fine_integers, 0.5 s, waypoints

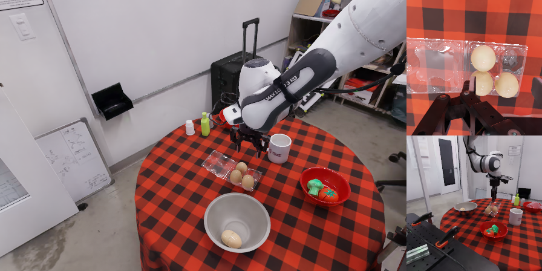R 680 -38 133, 2 -1 -100, -95 -30 -1, 69. Camera 302 498 743, 59 -51 -63, -69 -72 -5
68002,-3778,13306,-25330,18571,-299,6900

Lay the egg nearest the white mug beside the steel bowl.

70843,-3724,7392,-26434,16927,7,6917
